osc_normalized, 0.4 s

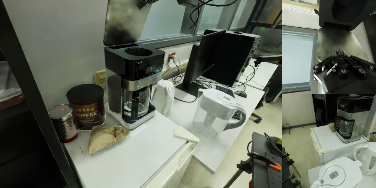R 797 29 643, 80 3 -60, -3 100 1, 0. Camera 436 523 645, 46 -70 -55, -81 -59 8

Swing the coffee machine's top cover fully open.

[0.141, -0.031, 0.027, -0.004, -0.032, -0.001, 1.00]
